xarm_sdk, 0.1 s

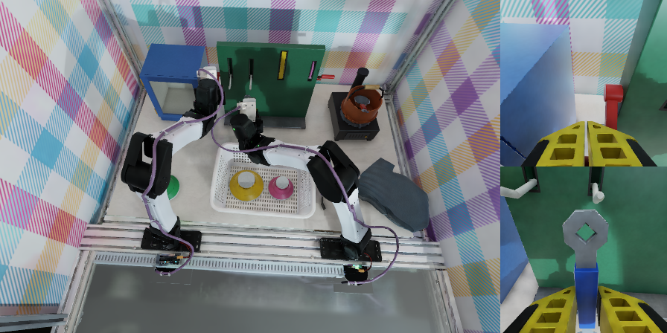R 444 64 174, 97 3 -24, 5 -100 8, 16. L 522 202 221, 96 8 -27, 8 -100 1, 2. Camera -182 30 944, 46 2 -89, 5 -100 0
right.set_servo_cartesian([444.2, 63.8, 174.0, 162.3, -75.7, 19.9])
right.set_gripper_position(144)
left.set_servo_cartesian([522.2, 202.3, 220.7, 178.1, -74.2, 6.5])
left.set_gripper_position(14)

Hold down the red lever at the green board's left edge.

right.set_servo_cartesian([450.0, 63.9, 197.4, 178.4, -80.2, 2.6])
right.set_gripper_position(0)
left.set_servo_cartesian([520.3, 201.3, 210.0, 180.6, -72.2, 3.5])
left.set_gripper_position(18)
